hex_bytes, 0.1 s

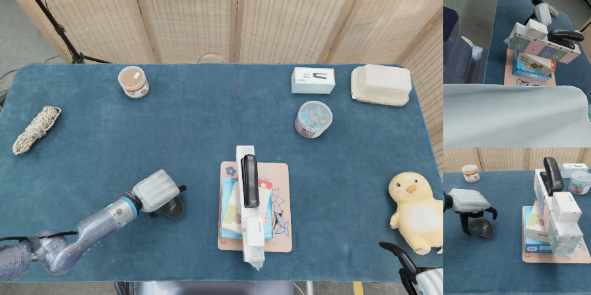R 314 611 -32, -76 59 27, 1 -40 92, 104, tips -34 66 138, -40 155 144, -43 71 94, -50 77 71, -59 81 52. L -155 808 146, 8 99 -9, 71 0 71, 91, tips -12 71 139, -4 148 152, 13 75 101, 26 80 83, 41 83 71. Camera 836, 0 93 36, 100 1 0

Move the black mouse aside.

8008008008008008000008008008008008008008008008008008008008008008007FE7FB81480080080087C80689079F82174880B800800800800800800800800800
